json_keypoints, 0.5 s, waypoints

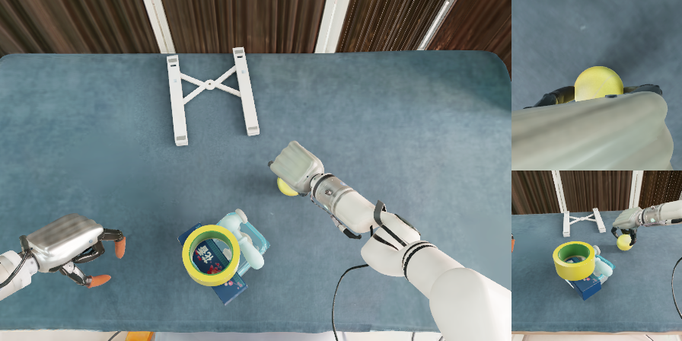R 548 -134 49, 0 0 -100, 78 63 0, 56, tips 4 98 121, -3 143 140, -16 90 98, -25 93 73, -49 92 72. L 347 214 162, -29 -47 -83, 93 -35 -13, 34, tips -25 88 121, -16 120 153, 4 76 101, 21 83 94, 39 86 86. Camera 224 -33 866, 40 -2 -92, -3 -100 1
{"right": {"points": [548.6, -133.6, 168.9, 518.6, -158.1, 49.0, 578.2, -110.2, 48.7], "thumb": [4.2, 97.7, 121.0], "index": [-2.8, 143.2, 139.7], "middle": [-15.8, 89.9, 98.2], "ring": [-24.7, 93.4, 72.8], "little": [-48.5, 91.8, 72.1]}, "left": {"points": [382.7, 270.0, 262.2, 372.6, 204.1, 158.8, 322.3, 223.3, 165.7], "thumb": [-25.3, 88.4, 121.4], "index": [-16.1, 119.6, 152.8], "middle": [4.0, 76.2, 100.5], "ring": [21.1, 83.2, 94.4], "little": [38.7, 86.1, 86.1]}}

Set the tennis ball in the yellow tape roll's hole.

{"right": {"points": [500.5, -86.4, 287.0, 489.3, -98.4, 167.0, 511.7, -74.4, 167.0], "thumb": [4.1, 97.5, 121.3]}, "left": {"points": [382.7, 269.9, 262.2, 375.5, 203.0, 158.4, 319.5, 224.4, 166.1], "thumb": [-25.3, 88.5, 121.3], "index": [-16.1, 119.5, 152.8]}}
